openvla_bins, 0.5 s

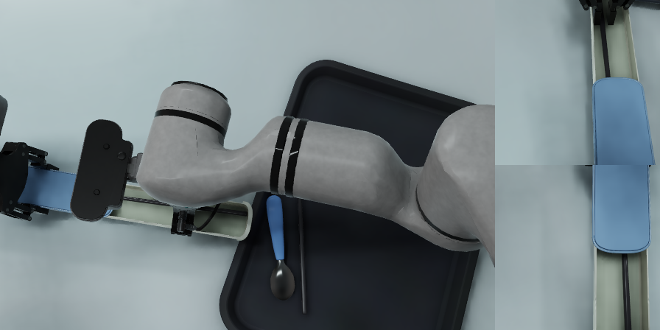R -78 53 777, -10 23 97, 12 -96 24, 12. L -267 29 780, 41 29 86, -16 96 -24, 50. Camera 826, 0 -25 -97

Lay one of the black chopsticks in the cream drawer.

127 128 110 128 129 130 37 128 128 128 128 128 128 31
